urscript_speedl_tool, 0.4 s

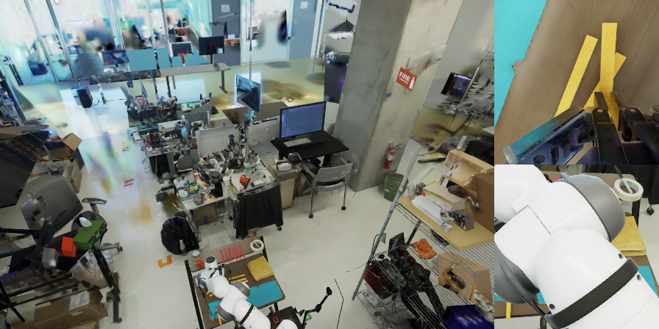R -254 1998 1195, 1 100 0, -70 1 71, 11. Camera 2040, 0 57 82, 100 0 0

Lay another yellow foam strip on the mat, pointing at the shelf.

speedl(in_tool([0.081, -0.062, -0.003, 0.00, 0.00, -0.74]), a=5)
rq_move(255)
